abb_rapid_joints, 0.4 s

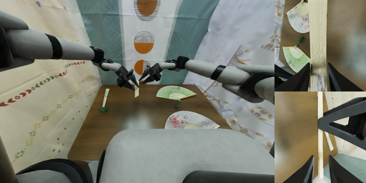R joints -56 44 -53 -96 2 -50 -56, 441 29 236, -21 77 -61, 26 64 72, 24. L joints -93 46 -96 -82 0 -68 -30, 385 65 235, -26 -64 -73, -22 77 -60, 28. Torso joints 552. Base. Camera 63 58 533, 70 0 -72, -1 -100 0
T_ROB_R: MoveAbsJ [-55.7,43.6,-52.9,-96.2,1.9,-49.6,-56.1], vmax, fine, tool0;
T_ROB_R: g_MoveTo 23.7;
T_ROB_L: MoveAbsJ [-93.0,46.0,-96.1,-82.0,0.4,-68.0,-29.6], vmax, fine, tool0;
T_ROB_L: g_MoveTo 27.8;
Set_torso [552.3];
Set_base [0.0,0.0,0.0];

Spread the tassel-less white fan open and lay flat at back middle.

T_ROB_R: MoveAbsJ [-54.6,40.6,-52.1,-93.1,0.5,-50.2,-56.7], vmax, fine, tool0;
T_ROB_R: g_MoveTo 24.5;
T_ROB_L: g_MoveTo 0.0;
